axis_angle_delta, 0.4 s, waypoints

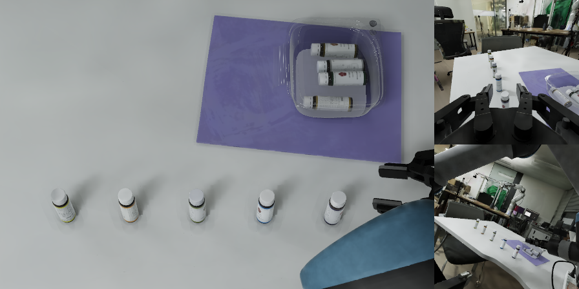R 554 -260 141, 24 92 -31, 97 -26 -1, 42. Camera 150 -34 1007, 48 0 -88, 1 -100 0

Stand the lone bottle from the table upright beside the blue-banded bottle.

position: -0.1 -0.2 1.3; rotation: -0.54 -0.80 -0.26 0.3; gripper: 4.2
